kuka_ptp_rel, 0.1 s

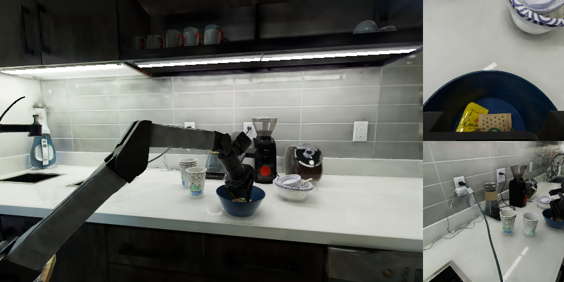R joints 3 139 131 -45 -5 -11, 583 35 40, 60 11 -79, 25 -97 5, 41. Camera 176 -414 315, 52 85 -11, 85 -53 -1

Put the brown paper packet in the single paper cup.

PTP_REL {A1 0.02, A2 -0.68, A3 -0.05, A4 0.05, A5 -0.04, A6 0.08}
GRIP(36.6)
